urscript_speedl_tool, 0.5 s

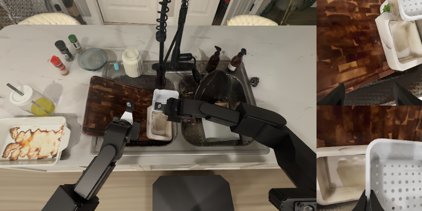R 35 717 310, -50 83 26, 12 -23 97, 3. L -111 650 225, 7 87 49, 97 6 -24, 56. Camera 950, 1 90 43, 100 -1 0

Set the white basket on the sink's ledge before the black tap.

speedl(in_tool([0.016, 0.008, 0.018, 0.00, 0.00, -0.02]), a=5) # right
rq_move(255) # right
speedl(in_tool([0.000, 0.000, 0.000, 0.00, 0.00, 0.00]), a=5) # left
rq_move(112) # left
